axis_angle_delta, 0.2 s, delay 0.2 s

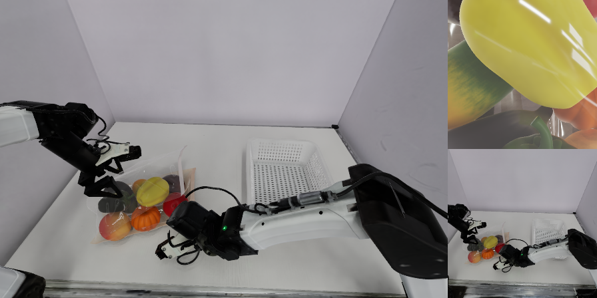R 222 102 59, 64 43 -64, -37 -56 -74, 18. L 276 296 145, 11 -39 -91, -94 -35 4, 92. Camera -89 6 591, 76 0 -66, 2 -100 1

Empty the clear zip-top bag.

right position: -0.2 0.1 0.0; rotation: 0.78 0.58 0.23 1.4; gripper: 0.0
left position: 0.0 0.0 0.1; rotation: -0.15 -0.84 -0.53 0.1; gripper: 9.5
